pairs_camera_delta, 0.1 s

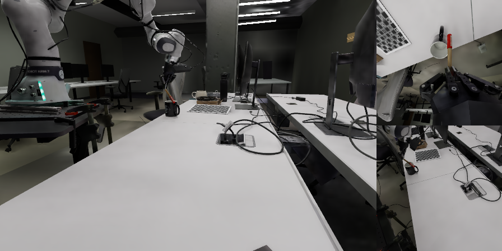R -146 -244 1321, -28 80 53, -66 24 -72, 10. Camera 288, -1 -97 -25

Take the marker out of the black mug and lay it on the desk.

position x=-7 y=+30 z=-28 rotation rx=-8.0 ry=-3.6 rz=-11.8 grip=-10
